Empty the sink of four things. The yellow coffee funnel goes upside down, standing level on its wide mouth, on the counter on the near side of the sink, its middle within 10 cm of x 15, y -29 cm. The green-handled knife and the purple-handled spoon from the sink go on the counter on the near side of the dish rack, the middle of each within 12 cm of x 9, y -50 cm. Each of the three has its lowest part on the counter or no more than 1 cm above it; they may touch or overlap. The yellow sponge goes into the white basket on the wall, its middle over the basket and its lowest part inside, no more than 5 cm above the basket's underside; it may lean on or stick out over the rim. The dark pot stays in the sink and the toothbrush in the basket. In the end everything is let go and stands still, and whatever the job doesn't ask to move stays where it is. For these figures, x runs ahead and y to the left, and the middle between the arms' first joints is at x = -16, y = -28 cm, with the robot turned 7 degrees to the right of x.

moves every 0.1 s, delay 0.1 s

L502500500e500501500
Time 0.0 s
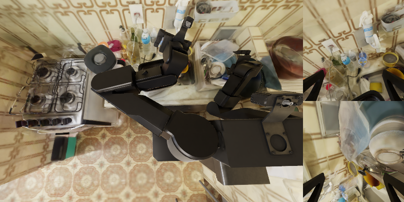C577 R633647354498561579503579439099e621668273 L522593346500532595594533489100e452592287

L504500500502502502500e501505500
L511501501505505504500e503511502
L518505499505507505500e506519504
L525506498506509506500e509525506
L529506496508511507500e510530505
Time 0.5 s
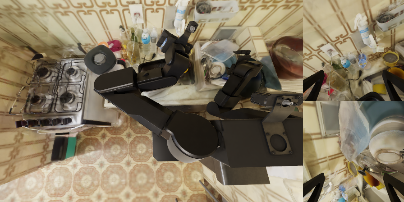C577 R633647354498561579503579439099e621668273 L527594346505527596590541484100e454597287

L532509494508512508500e511534503
L534511491508513508500e513538501
L535512488509513508500e514542498
L534514485509512509500e515546493
L534518483508513509500e517548489
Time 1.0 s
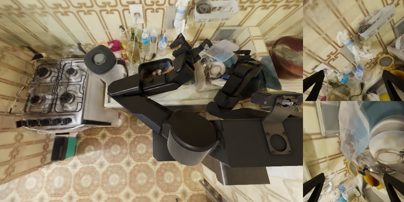C577 R633647354498561579503579439099e621668273 L544599342523513596574562474100e460614288

L532518481509512508500e517549484
L527521480508510509500e518548479
L527524479506509510500e520548476
L522524479505507510500e520546471
L520527479503507509500e520543468
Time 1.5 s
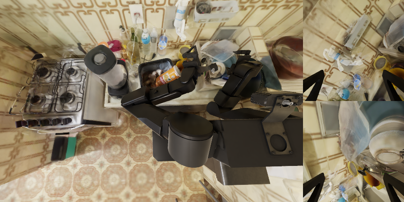C577 R633647354498561579503579439099e621668273 L560611333539507592552581472100e469637279

L515528480502506509500e519539464
L512530482500505510500e519535463
L509529483499503509500e519530464
L506528485497502508500e518526466
L504527485496502508500e516521467
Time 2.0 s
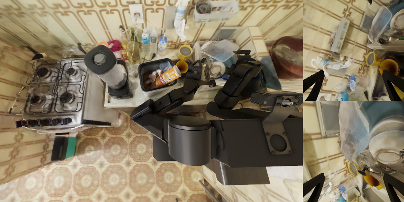C577 R633647354498561579503579439099e621668273 L567628325546516587530590468100e478655263

L501522488498501507500e514517470
L501517489497501505500e511513475
L500513491497500503500e509509482
L500503495e506505489
L500500497e503503494
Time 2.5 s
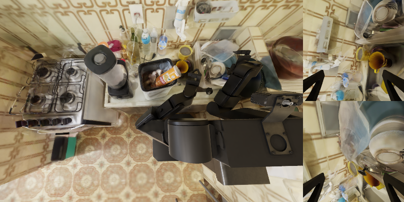C577 R633647354498561579503579439099e621668273 L568639320545527585518591462100e483661251

L500497499
L500496499
L500496499
L500497499
L500498499
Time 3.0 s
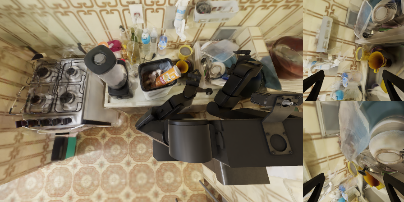C577 R633647354498561579503579439099e621668273 L568639319545526585518591462100e484662250

hold
hold
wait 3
L503510505499498501493
L505521510498496501493
L510535514495495502485
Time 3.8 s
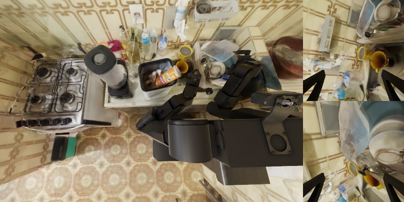C577 R633647354498561579503579439099e621668273 L568638320543524587520592465095e485663249

L511547516493494504489
L510539513494496503494
L510538513493496503487
L509539516494495504487
L511541517493495504494
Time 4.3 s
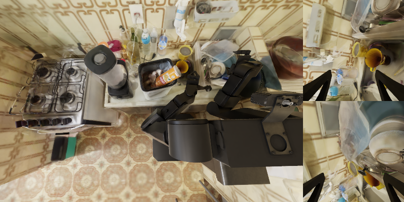C577 R633647354498561579503579439099e621668273 L571652327534529589522590462071e493666248

L509542519492495504487
L508540522492494504487
L508537522492495504493
L506535524492495503488
L503536525491495503488
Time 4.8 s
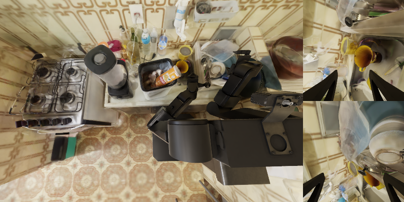C577 R633647354498561579503579439099e621668273 L576667335526540588522586454051e502670251

L500535525491495503493
L498535526490495502500
L497537526489496501500
L496535525490496501500
L495534523490497501500
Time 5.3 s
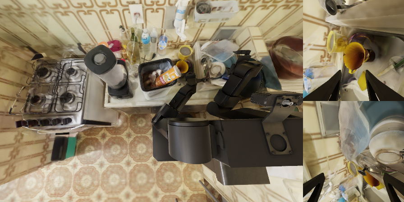C577 R633647354498561579503579439099e621668273 L577682346519553583526579444041e509670256

L496532519490497500500
L495529518492497500500
L497522513493498500500
L496520510494499501500
L497515510496499500500
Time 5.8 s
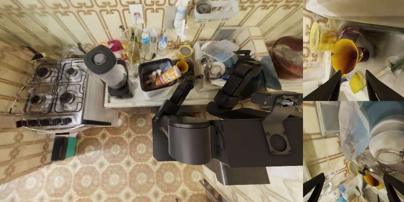C577 R633647354498561579503579439099e621668273 L576693353518562576529571436041e513670261

L496515509496499500500
L497513508496499500500
L497511508496499500500
L498510508497499500500
L498511507497500500500
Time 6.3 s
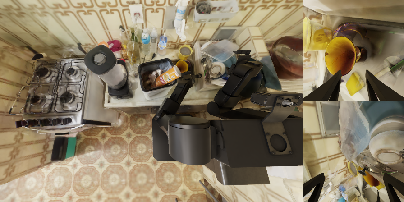C577 R633647354498561579503579439099e621668273 L575697355518565574530568433041e513669263

L498512506497500500500
L497508505
L498505504
L498503504
L498503503
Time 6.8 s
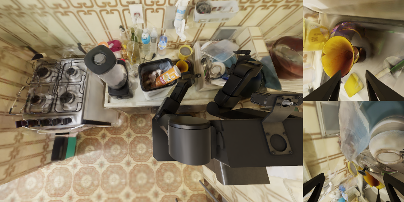C577 R633647354498561579503579439099e621668273 L575699356518567572530566431041e514669264

L498503503
L498503503
L498502503
L499502502
hold
hold
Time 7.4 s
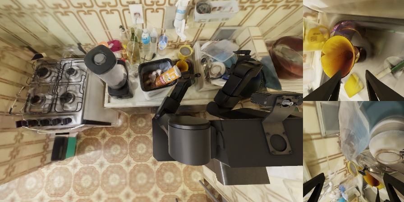C577 R633647354498561579503579439099e621668273 L574700357518567572530566431041e514669265

hold
hold
L503500501502499498500
L506499502505498495500
L506512505506500494500
L504525507505502494500
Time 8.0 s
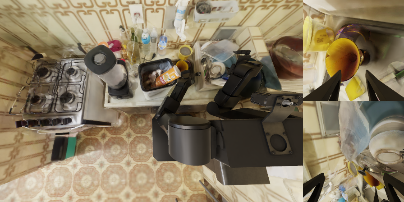C577 R633647354498561579503579439099e621668273 L576698360521561577536568436041e514669265

L498529501
L499524503
L505515508
L507512511501501501500
L507509508
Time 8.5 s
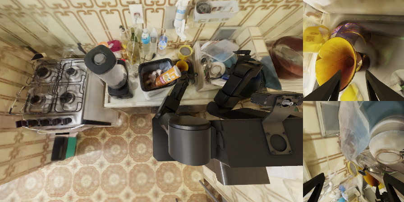C577 R633647354498561579503579439099e621668273 L576707365524558578539568438041e516668267

L505510504
L505510503
L506506504
L506505505
L505505504e501496511
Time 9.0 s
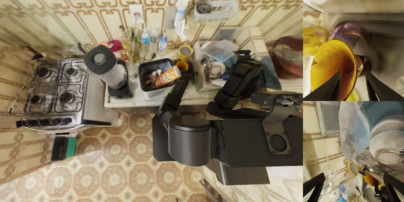C577 R633647354498561579503579439099e621668273 L577710368524558578539568438041e518667271

L505506504e500495511
L503505501
L498505500499501502460
L500503497499501501460
L500502498500501501474
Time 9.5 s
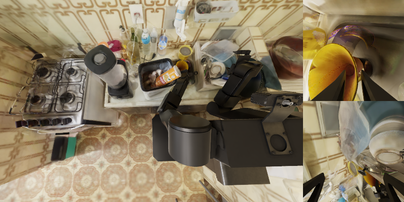C577 R633647354498561579503579439099e621668273 L578711370524558578538568438016e519666274

L500502499500501501493
L500502498500501501493
L499501499500501501493
hold
hold
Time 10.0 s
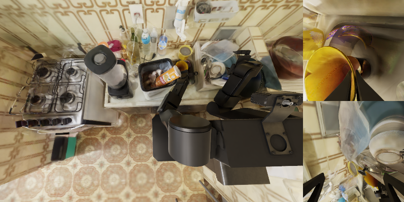C577 R633647354498561579503579439099e621667273 L579712370524558578537568437007e519666274

L501498501
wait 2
R502497511501499499500 L498497498500497497493
R504495522503498499500 L495495496498495494493
R505491533503498499500 L494492496497492490493
R506489535503500500500 L494489496497490489493
R502492526 L496492497498492492493
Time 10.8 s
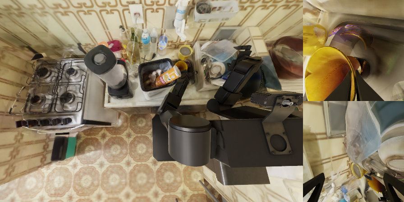C577 R634644363498558582507582443099e621665278 L577710369523559577547563438007e519667272

R501491524501500501500e503490520 L502487500498492490493
R497488528501500501500e503487523 L507483501496491487493
R499486526 L508483502498493489493e507502497
R497482526503500500500 L508483500499494489493e504501498
R496482526503500499500 L507485499498495489493
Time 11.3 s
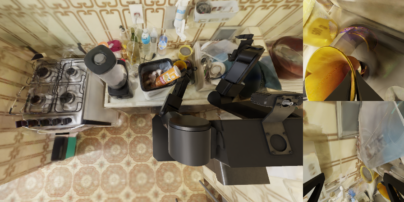C577 R634637375498554584507584446099e620659289 L576705370522559577565550443007e521668269

R495480527503500500500e500483523 L507482499499495489493
R489474527505499499500e500483522 L506481496500495487493
R491474524505499496500 L507482491500497485493
R487473523506497497500 L505484490500497486493e498504487
R485470522506497496500 L503482490502497486493e495504487
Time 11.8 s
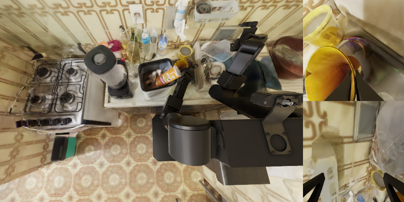C577 R633626387501548588509588453099e620653298 L579698369529555578577535447007e522670266

R483470520507497496500e502485516 L501481489504499488493
R483470519507496496500e507486515 L498485486503500488493
R486469516507497494500 L494489485502499488493
R491466516508498493500 L491486488503498488493
R486467515507496494500e509485515 L492484488503499488493
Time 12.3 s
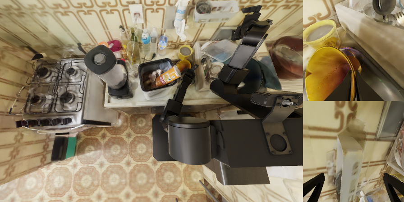C577 R626611396500536593517592465099e619646305 L582690363540543581584518449007e521671259

R484467514507496494500e512484515 L493484487504499489493e488502484
R490466514508498492500 L491485487504499489493e487502483
R490466513508497493500 L494487484504501490493
R486467513507496494500 L496486483503500488493
R486465513508496493500e514482514 L494485484503500488493
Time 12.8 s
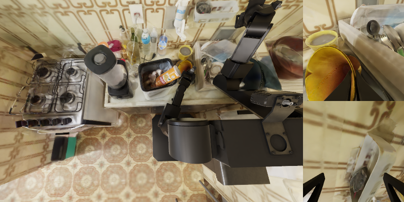C577 R619595402497523597528594479099e622639311 L582682358549528583586503449007e518673252

R488466512508497493500e517481514 L492484487504500488493
R497480507504499494500 L492481485505500486493
R499494503 L491479482505500484493
R498501501 L492479480505501484493e488500481
L492479482506502484493e487499484
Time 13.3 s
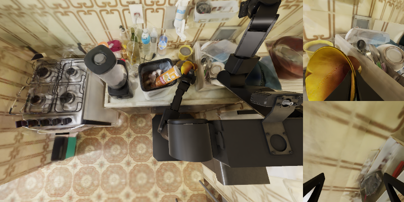C577 R615584405495514599534593488099e626634315 L582672350555507583583483446007e518674243

Re513498502 L495479482507504485493
Re515497502 L499480482505503484493
R505498500501502497500 L499481484505503484493
R500497500 L499480487505504483493
R498498500 L499482490505504484493
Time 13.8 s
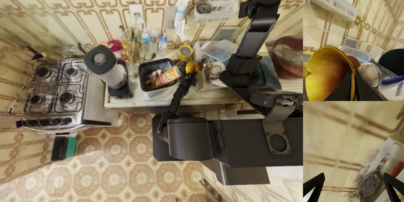C577 R616585406495515599536593487099e629633315 L583661342559479578570467437007e515673238

L500485492504504484493
R498499500e510497502 L501488494503505484493
R498500500e511497501 L502491496504506485493
R504499499 L502489499504506485493
R502499499 L503488500504506485493
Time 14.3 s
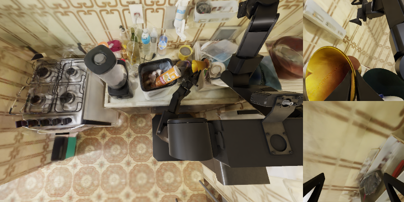C577 R615585406495515599536593488099e631633316 L583650338556453568551456427007e515673240

L503488500504507485493
L504488502504508484493
L503488504504507485493
Re510497501 L502490504503506488493
Re510497501 L501494503502505491493e499497517
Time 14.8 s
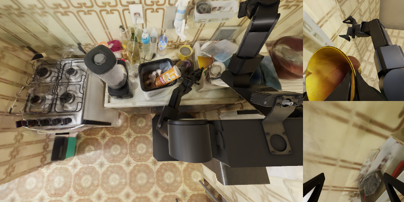C577 R615585406494515599535593488099e631633316 L583642337549432554529454416007e516673249

R504498500 L500496503501504492493e498497515
L500497502502504495493
L496498503501503495493
L496498504501503495493
L497497503502503495493
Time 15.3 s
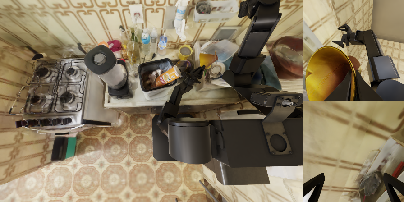C577 R615585406495514599536593488099e634632316 L583637337542423547516455412007e516672255

L498499504501502496493
L499502503
Re506498501 L500504502
Re506498501 L500504500
R502499500 L499503501
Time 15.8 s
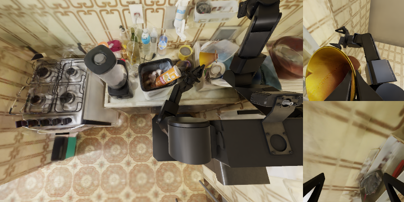C577 R615585406494515599535593488099e634632316 L582636338540420545512456411007e516671258

L499503500
L500502500
hold
hold
hold
hold
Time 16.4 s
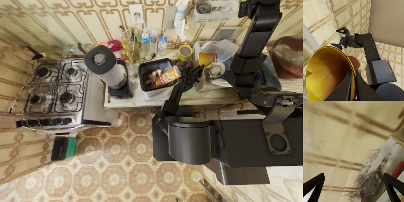C577 R615585406495515599536593488099e635632316 L582636338540420545512456411007e516671258

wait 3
R500497499501500499500e503499500
R500490498504499496500e510497500
R500480496509498490500e521495500
R501472494513498485500e532492500
R495470489516496481500e540488498
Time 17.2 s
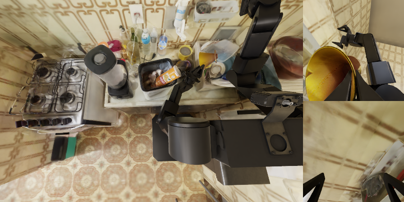C577 R614580405493507600543590497099e640630316 L582637338540420545512456411007e516671258

R487472484518493478500e547485496
R481480479518491476500e552483492
R476492475517489475500e555479489
R472507470515486476500e556476485
R472524465512484476500e556474480
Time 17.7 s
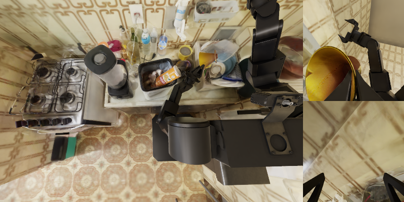C577 R603569395474480594570563533099e664621313 L582637338540420545512456411007e516671258

R477541460507483477500e555472476
R483554456502482481500e552471473
R492563452498482484500e549470469
R503569449493484488500e545471467
R513567448489486492500e540472465
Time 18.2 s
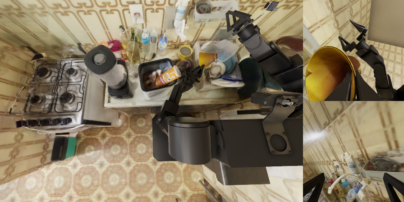C577 R594592374439486578570538561099e690607301 L582637338540420545512456411007e516671258

R518562447487488495500e535473465
R523553448486492498500e530475466
R525545452485495500500e525478468
R523534456486497503500e520481471
R520525465489499503500e515485476
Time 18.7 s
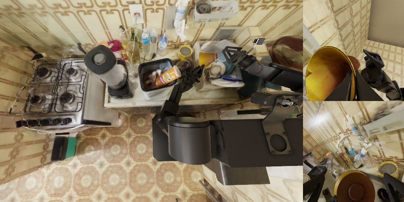C577 R604620349427505568561551561099e705595286 L582637338540420545512456411007e516671258

R515517474492499502500e510489482
R509510484495500502500e506493489
R505503494e503497495
R501501498
hold
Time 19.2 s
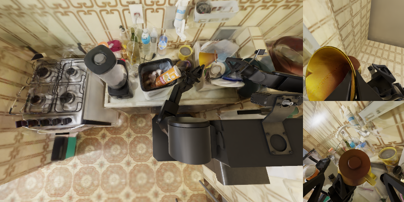C577 R609626340426510567558559556099e709591280 L582637338540420545512456411007e516671258

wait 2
R491505506499500501500
R483511511498499502500
R483510509
R487508512
R491507514
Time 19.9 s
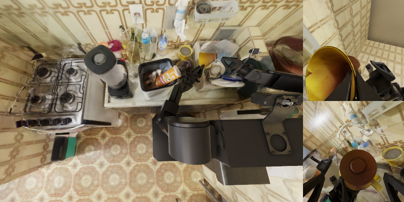C577 R603627342425509565556561556099e706594285 L582637338540420545512456411007e516671258

R489505515
R488504512
R492502510
R494501510
R494499510
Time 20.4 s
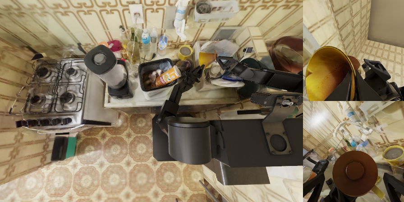C577 R599630346425511565556562555099e703597289 L582637338540420545512456411007e516671258

R494499511
R494498510
R495498510
R497497508501501500462
R499496507501501500462
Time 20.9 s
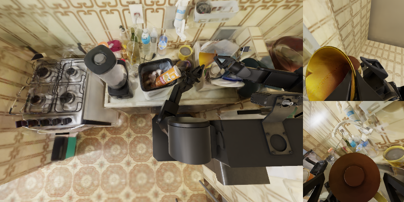C577 R597631348425511565557562555092e701598292 L582637338540420545512456411007e516671258

R499496505501501500476
R499496505501501500482
R499496505501501500482
R499496505501500501482
R500496504
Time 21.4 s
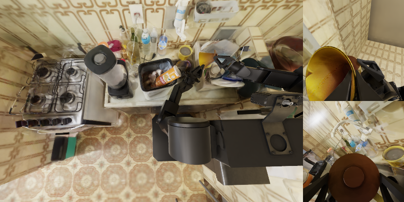C577 R596631348425512565557561554080e700598293 L581637339540420545512456411007e516671258

R501497504
R501497504
R501497503
R501498503
R501498503
R501498503
R501498503
R501498502 L501501498500500500525
R501498502 L501500498500500500525
L500501499499500500520
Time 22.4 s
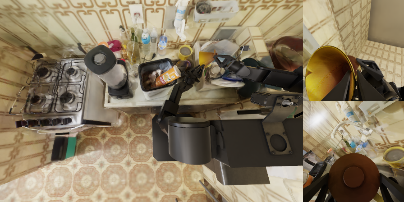C577 R597630350426510566557561555080e700598293 L581636339539420545512456411020e516671258

R499504496
R499504496
R499504496
R499503497
R499502497 L505500501501496501500
R500502498 L510501503502492502500
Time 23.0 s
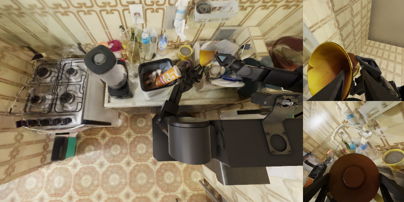C577 R597629351426510567557561555080e700598293 L582637339540421546514455412031e517671258

R500502498 L510502501503488503500
R500502498 L505504502504486503500
R500502499 L492507498506485504500e499502492
R500502499 L485508496508485506500e490501492
L483507489509488510500
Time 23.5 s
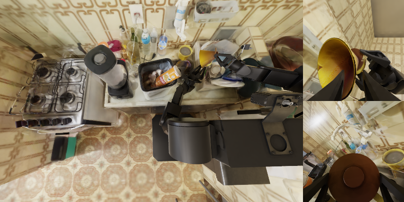C577 R597630351426510567557561555080e700598293 L584641339535420549537464415031e520672254

L479510486507489512500
L480506483506490513500
L483499483505490514500
L489490482504491515500
L491485481503491515500
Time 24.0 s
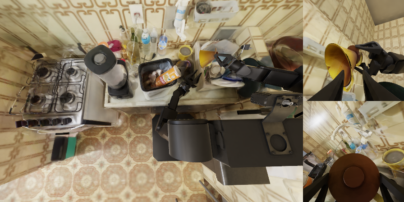C577 R597630350426510566557561555080e700598293 L579646332545426550558482421031e514673244

L493479482503492516500
L494474484503492517500
R497506494501497497490 L494469487504492517500
R493512489501494493490 L495466488503493516500
R491519485501492490490 L496464490504494517500
